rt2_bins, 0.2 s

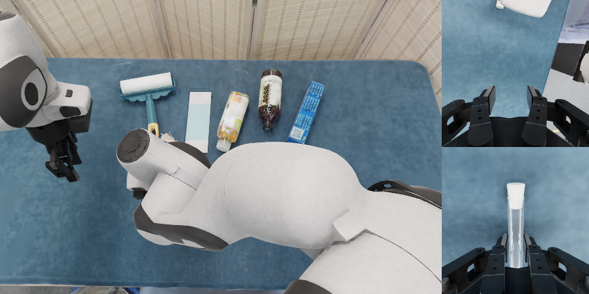R 434 98 28, 0 -19 -98, 100 5 -1, 19. L 435 325 219, -35 -3 -94, -91 -23 35, 42. Camera 222 -7 858, 39 2 -92, 4 -100 0

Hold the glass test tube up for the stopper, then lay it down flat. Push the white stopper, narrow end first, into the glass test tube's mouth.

0 128 128 128 128 128 128 255 128 128 128 128 128 128 129
